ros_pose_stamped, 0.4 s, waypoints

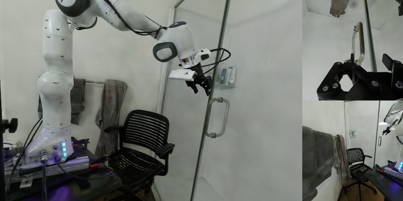R 511 -439 499, 63 -15 -77, 23 97 0, 70. Camera -206 -752 545, 73 66 -15, 68 -73 11
pose: {position: {x: 0.5109, y: -0.4389, z: 0.4993}, orientation: {x: 0.111, y: 0.933, z: -0.040, w: 0.340}}
gripper: {position: 0.0696}

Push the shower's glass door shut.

pose: {position: {x: 0.5134, y: -0.4431, z: 0.5018}, orientation: {x: 0.111, y: 0.933, z: -0.040, w: 0.340}}
gripper: {position: 0.0699}
